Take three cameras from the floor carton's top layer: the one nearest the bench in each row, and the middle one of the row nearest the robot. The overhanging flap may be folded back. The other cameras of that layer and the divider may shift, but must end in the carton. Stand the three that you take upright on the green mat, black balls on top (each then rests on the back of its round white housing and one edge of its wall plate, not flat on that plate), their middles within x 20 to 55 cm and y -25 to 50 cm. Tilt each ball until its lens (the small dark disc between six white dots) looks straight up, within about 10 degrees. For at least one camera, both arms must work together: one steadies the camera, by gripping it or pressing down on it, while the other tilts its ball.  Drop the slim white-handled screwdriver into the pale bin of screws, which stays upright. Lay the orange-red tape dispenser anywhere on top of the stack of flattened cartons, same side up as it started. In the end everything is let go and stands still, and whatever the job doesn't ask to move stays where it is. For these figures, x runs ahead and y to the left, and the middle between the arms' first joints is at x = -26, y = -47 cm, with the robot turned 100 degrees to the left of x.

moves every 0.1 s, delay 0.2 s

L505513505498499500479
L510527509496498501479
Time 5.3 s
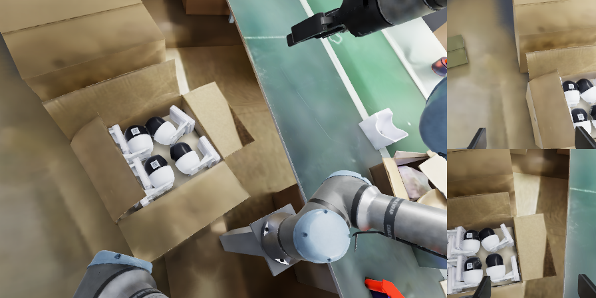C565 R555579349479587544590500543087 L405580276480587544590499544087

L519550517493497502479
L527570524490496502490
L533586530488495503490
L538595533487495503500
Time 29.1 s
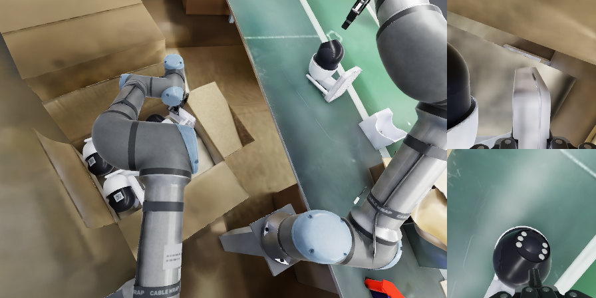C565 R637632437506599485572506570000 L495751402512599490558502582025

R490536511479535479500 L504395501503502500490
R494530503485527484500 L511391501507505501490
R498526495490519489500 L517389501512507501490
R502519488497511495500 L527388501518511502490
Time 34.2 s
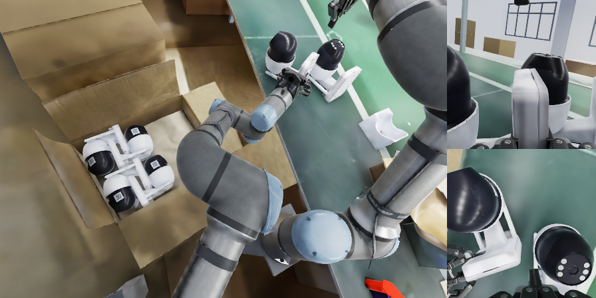C565 R610623428518597484578496563000 L610659403562510578578484439025

R427511508482484486500 L499505501
R434516508484486488500 L499504501
R442518507487488490500 L499504501
R447519506489490491500 L499504501
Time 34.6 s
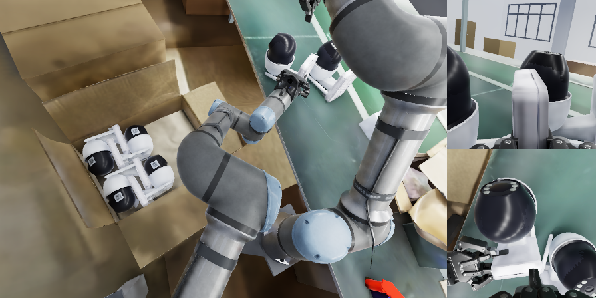C565 R594625429532591473568498573000 L610660403562509578578484439025

R462514504492493493500 L499504501
R474510503495495495500 L498504501
R485505502497497497500 L498504501
R492503501 L498504501
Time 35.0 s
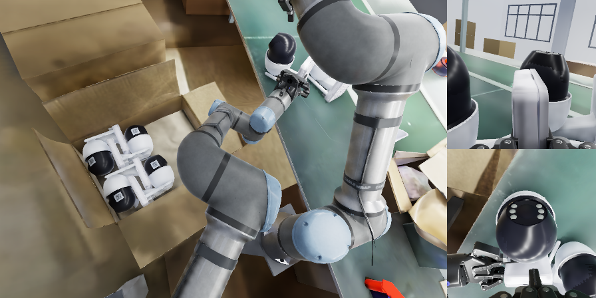C565 R582629431541585468562500579000 L610660403562509578578484439025

R496501500 L498503501
R498501500 L498503501
L499504501
L499503501
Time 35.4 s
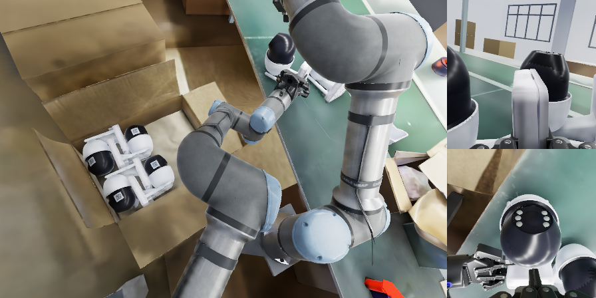C565 R581630431542585468561500579000 L610660403562509578578484439025

L499503501
L499503501
L498503501
L498503501
L498503501
R497512504501501502500 L499504501
R493524508503502503500 L499503501
R487540514504503505500 L499503501
R484554518505504507500 L499503501
R486555516506503507500 L498503501
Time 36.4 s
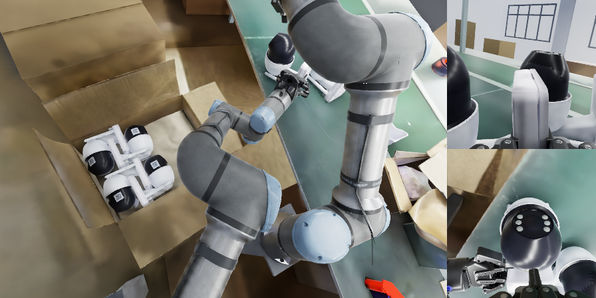C565 R579633432541586468561500579000 L610660403562509578578484439025

R489552513506503507500 L498503501
R498538504505502507500 L499503501
R505524497505501506500 L499503501
R509506493506501507500 L499503501
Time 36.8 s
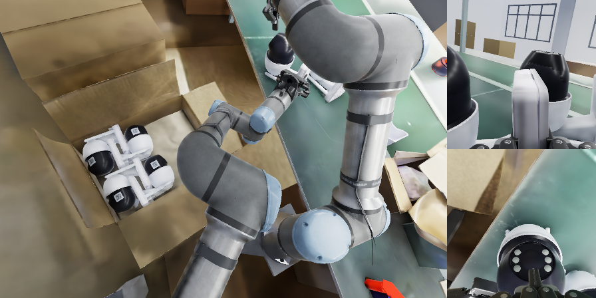C565 R576646436535589471564500577000 L610660403562509578578484439025

R511494491507500508500 L499503501
R512486490509500510500 L499503501
R512482490510500512500 L498503501
R514481489511500513500 L498503501
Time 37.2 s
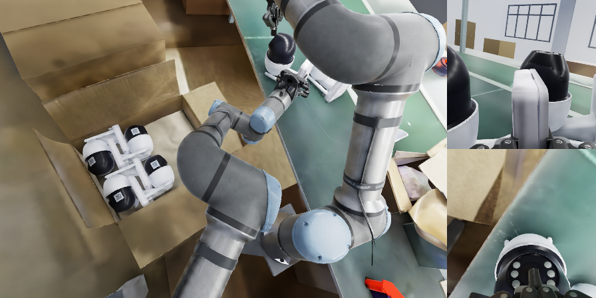C565 R578648434528593477564500577000 L610660403562509578578484439025

R515481487512500514500 L498503501
R517483486512500515500 L498503501
R518485485512500515500 L498503501
R518488484512500515500 L498503502
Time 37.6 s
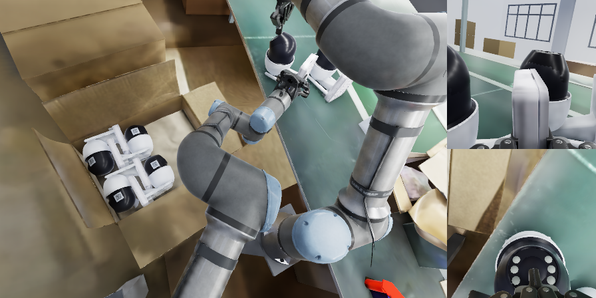C565 R581644432519597485564500577000 L610660403563509578578484439025

R519490484513500515500 L498503502
R519493484512500514500 L498503502
R518495485512500514500 L498503502
R517497486511500512500 L498503502
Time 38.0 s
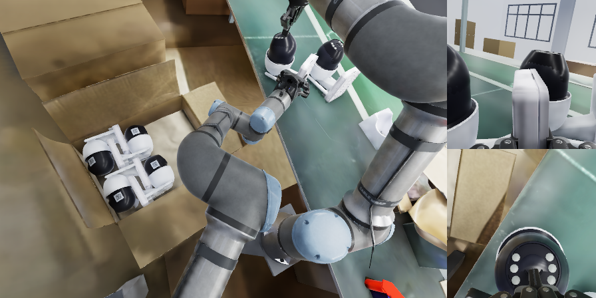C565 R585641428506600495564500577000 L610660403563509578578484439025

R515499487510500511500 L498503501
R514500488509500510500 L498503501
R513501489508500510500 L498503501
R510501492506500507500 L498503501
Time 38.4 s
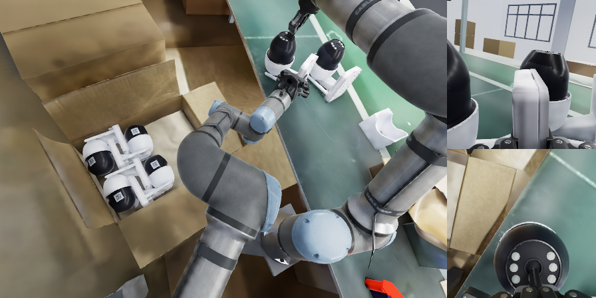C565 R589641425496600503564500576000 L610660403563509578578484439025

R507500494504500505500 L498503501
R504488497503500503500 L498503502
R502477498 L498503502
R501460499 L498503502
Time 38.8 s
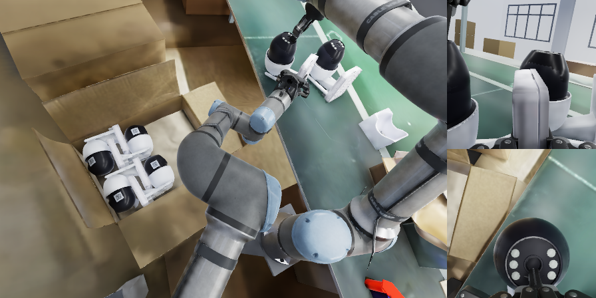C565 R591641423490599508564500576000 L610660403563509578578484439025

R501446499 L498503502
R501444500 L498503502
R501447500 L498503501
R500461500 L498503501
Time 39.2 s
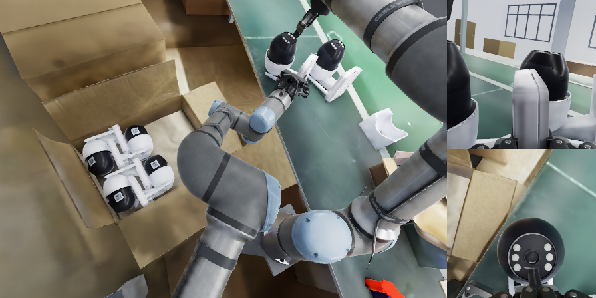C565 R591632423489599509565500576000 L610660403563509578578484439025

R500474500 L498503501
R500485500 L498503501
R500491500 L498503501
R500495499 L498502501
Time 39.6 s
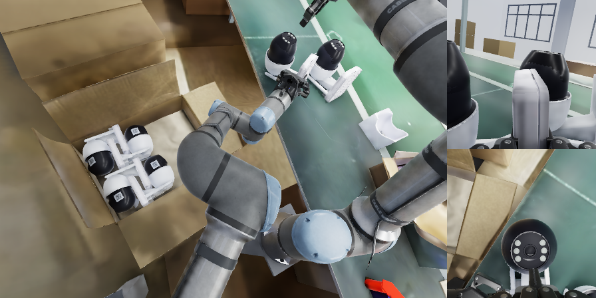C565 R592624423489599509565500576000 L610660403563509578578484439025

R500497499 L498502502
R500498500 L498502502
L498502502
L498502502
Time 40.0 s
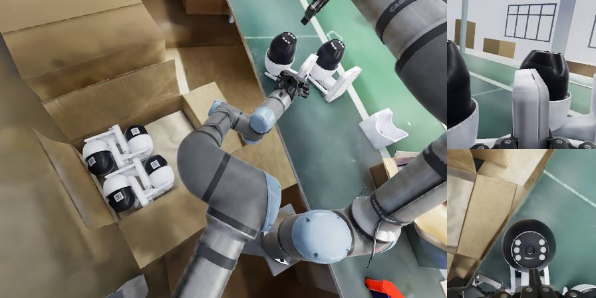C565 R592622423489599509564500576000 L610660403563509578578484439025

L498502502
L498502502
L498502502
L498502502
R510499489500496498500 L498502501499500501523
R520497478500493497500 L497501500499500501523
R536493461499487494500 L488496489499500501523
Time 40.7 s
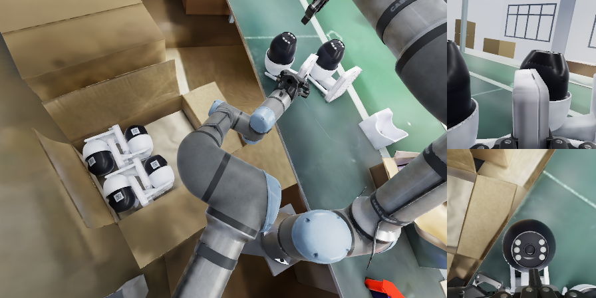C565 R592622423489599509564500577000 L610660403563509578578484439025

R548489447499483492500 L479492478499500500523
R557486436499479490500 L468484465499499500519
R563485430499477489500 L461477453
R564485425499476489500 L445481449491497501500
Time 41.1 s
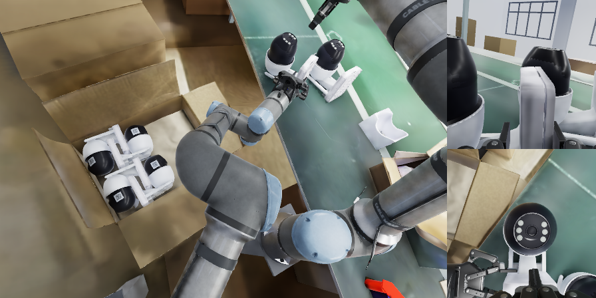C565 R600620414493599508555497583000 L607660400562510578578484440048

R565486423499476489500 L431486447483494501500
R562489419499476488500 L416493447474491502500
R559491417499475488500 L405498446466488503500
R555496411499475488524 L397503446461486503500
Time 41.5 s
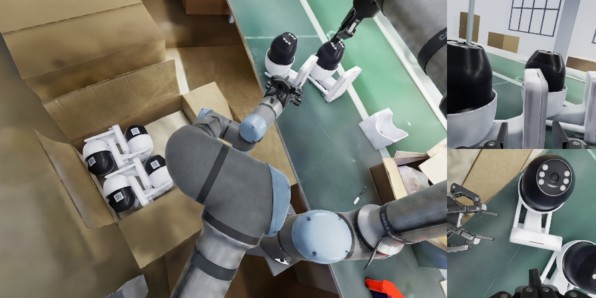C565 R618616394502600507535493593000 L591657387559520578581477445048

R551499407499474488524 L393506445458485503500
R545505401500474488524 L391507444457485503500
R540510396500474488524 L390508444456484503500
R533516392500474488510 L390510443456485503500
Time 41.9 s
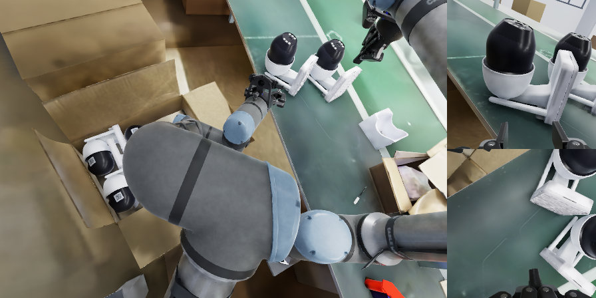C565 R629615375510599508516491598013 L569658377550544575586466462048

R528520389499474488500 L391512443456484504500
R524523388499474488500 L391516443457485504500
R521525387499474488500 L392520443458485503500
R519527387499475488500 L394526443459486503492
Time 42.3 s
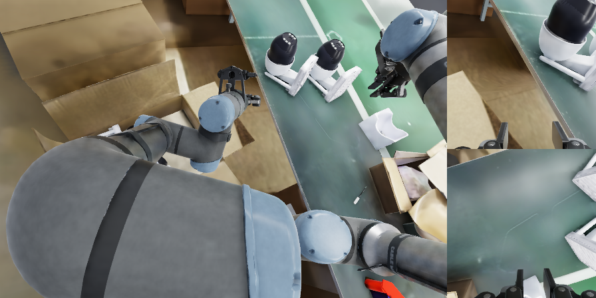C565 R638619346518598511490491599024 L539661363538573557591459491048

R518528387500475488500 L396531444460486503492
R518528387500475488500 L398538445462486503492
R518528388500475488500 L400543446463487503490
R518532389499475488500 L403549448465487502500
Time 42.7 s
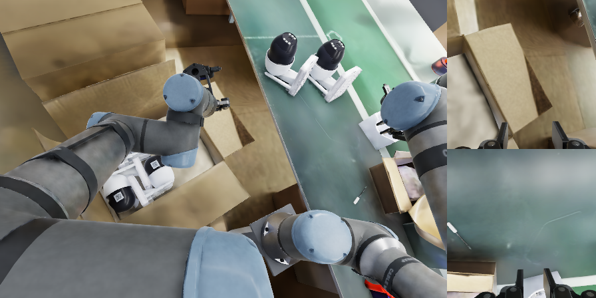C565 R643625319525596516469492595024 L514669350531589534592463515041

R519534390499475488500 L405554449466488502500
R520546405499478489500 L408559451468489502500
R520556419499481491500 L410563452469489502500
R520567445499486493500 L411566453469490502500
